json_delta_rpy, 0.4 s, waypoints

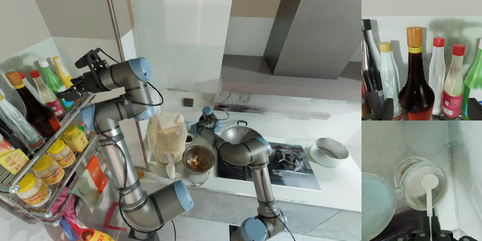R 785 -103 142, 31 -24 -92, 91 -20 36, 6. L 134 510 916, -5 96 -26, 100 5 1, 87. Camera -345 25 1255, 73 10 -67, 14 -99 0

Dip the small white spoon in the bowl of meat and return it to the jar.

{"right": {"position": {"x": 20.5, "y": 8.7, "z": -57.5}, "rotation": {"roll": -0.7, "pitch": 12.6, "yaw": 3.3}, "grip": 0.00}, "left": {"position": {"x": -0.1, "y": 0.0, "z": 0.1}, "rotation": {"roll": 0.0, "pitch": -0.1, "yaw": -0.1}}}
